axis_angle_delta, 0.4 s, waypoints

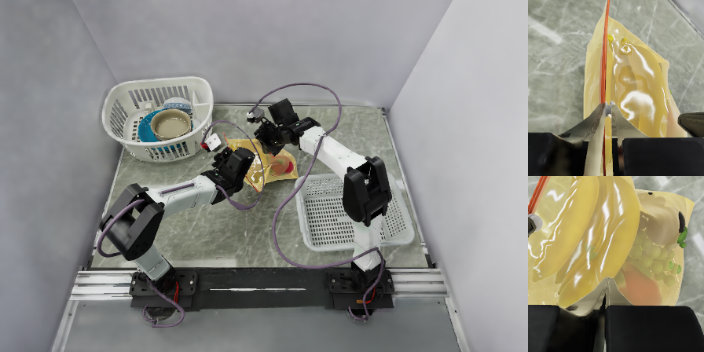R 417 -8 150, 38 54 -75, 83 -56 1, 0. L 379 87 139, 88 13 -46, 38 -78 50, 9. Camera -174 12 962, 51 -2 -86, -1 -100 1

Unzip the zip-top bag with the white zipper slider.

right position: -0.3 -0.1 -0.8; rotation: -0.47 0.89 0.00 1.5; gripper: 0.1
left position: 4.4 1.2 0.4; rotation: -0.86 -0.08 -0.51 1.2; gripper: 0.0
